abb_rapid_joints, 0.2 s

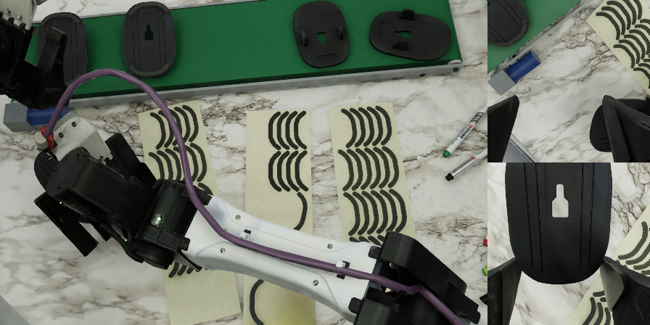R joints 70 138 122 -24 11 18, 251 279 106, 45 64 -62, 75 -65 -13, 79. L joints 14 106 104 -67 24 38, 398 361 185, 41 -30 -86, -50 -86 7, 87. Camera 4 0 852, 38 10 -92, 4 -99 -9
T_ROB_R: MoveAbsJ [69.5,137.9,122.3,-23.9,11.5,17.7], vmax, fine, tool0;
T_ROB_R: g_MoveTo 79.1;
T_ROB_L: MoveAbsJ [14.5,106.0,104.0,-66.8,24.3,38.2], vmax, fine, tool0;
T_ROB_L: g_MoveTo 86.7;

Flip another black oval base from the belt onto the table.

T_ROB_R: MoveAbsJ [71.2,147.4,133.8,-32.3,11.9,10.9], vmax, fine, tool0;
T_ROB_R: g_MoveTo 61.2;
T_ROB_L: MoveAbsJ [15.2,112.3,110.3,-77.2,18.3,50.4], vmax, fine, tool0;
T_ROB_L: g_MoveTo 87.3;
